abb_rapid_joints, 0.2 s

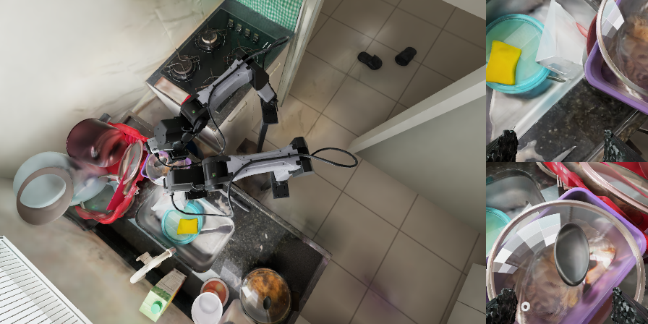R joints 36 114 109 -38 10 8, 466 98 238, 69 27 -68, 38 -93 2, 60. L joints 4 86 87 -57 0 -1, 381 231 249, 55 5 -83, 8 -100 0, 54. Camera 170 300 901, 0 -22 -98, -99 10 -2
T_ROB_R: MoveAbsJ [35.6,113.9,108.7,-37.9,10.4,8.0], vmax, fine, tool0;
T_ROB_R: g_MoveTo 59.9;
T_ROB_L: MoveAbsJ [4.4,86.4,87.1,-56.9,-0.1,-0.7], vmax, fine, tool0;
T_ROB_L: g_MoveTo 54.5;

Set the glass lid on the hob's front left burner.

T_ROB_R: MoveAbsJ [33.7,121.3,113.4,-36.6,7.4,7.5], vmax, fine, tool0;
T_ROB_R: g_MoveTo 59.5;
T_ROB_L: g_MoveTo 55.4;
